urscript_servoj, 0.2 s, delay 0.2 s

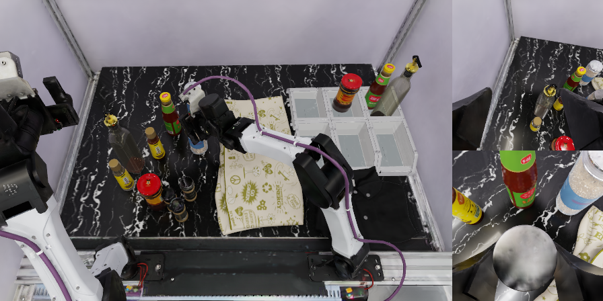R joints 47 121 92 -2 0 0, 403 128 121, 59 63 -51, 73 -68 0, 59. L joints 25 57 100 -55 13 3, 230 380 462, 96 21 -20, 22 -98 1, 86. Camera -177 6 953, 51 2 -86, 0 -100 -2
servoj([0.8180, 2.1090, 1.6070, -0.0363, -0.0044, -0.0057]) # right
rq_move(80) # right
servoj([0.4367, 0.9885, 1.7470, -0.9678, 0.2316, 0.0478]) # left
rq_move(0) # left

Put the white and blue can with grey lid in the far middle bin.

servoj([0.8081, 2.0586, 1.6333, -0.0914, -0.0121, -0.0108]) # right
rq_move(202) # right
